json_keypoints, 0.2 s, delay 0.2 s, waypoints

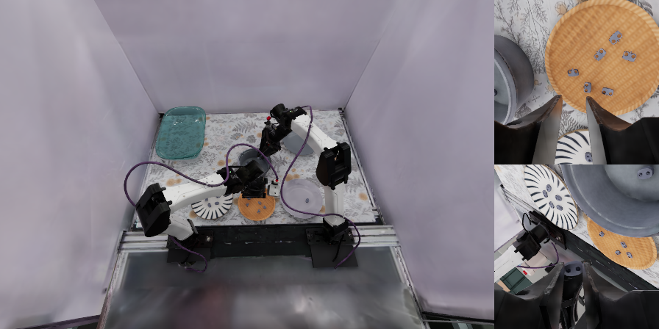R 327 -15 177, -12 65 -75, -6 -76 -65, 20. L 177 15 114, 15 -49 -86, -96 13 -24, 26. Camera -179 38 941, 51 1 -86, -2 -100 -2
{"right": {"points": [341.0, -93.1, 266.6, 327.7, 0.3, 189.8, 325.3, -29.9, 163.8]}, "left": {"points": [158.5, 74.7, 216.4, 154.6, 18.4, 108.0, 199.2, 12.5, 119.3]}}

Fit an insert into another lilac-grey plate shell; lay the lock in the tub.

{"right": {"points": [356.6, -57.9, 242.9, 363.3, 12.1, 145.1, 369.6, -4.4, 135.8]}, "left": {"points": [152.2, 59.4, 201.1, 142.2, 27.8, 83.5, 186.7, 18.2, 91.4]}}
